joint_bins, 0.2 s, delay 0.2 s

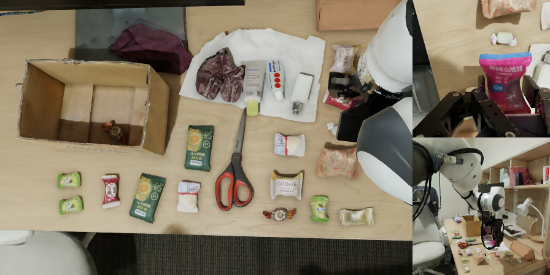R joints -60 51 65 -105 -53 121 44, 638 -51 114, 3 2 -100, 28 96 2, 50. Camera 469 132 868, 19 12 -97, -14 -98 -15

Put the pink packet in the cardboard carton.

128 128 128 128 128 128 128 145
